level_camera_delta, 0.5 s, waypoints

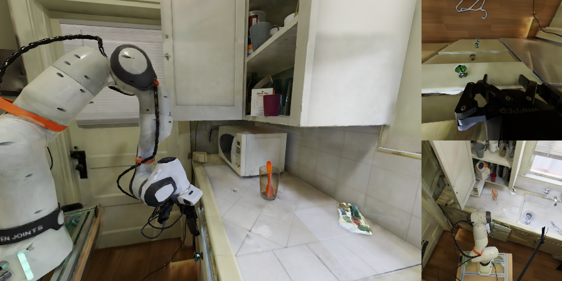R -66 492 602, 29 94 16, -18 -11 98, 87. Camera 384, 0 18 98, 100 1 0

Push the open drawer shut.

R518505501500496497500
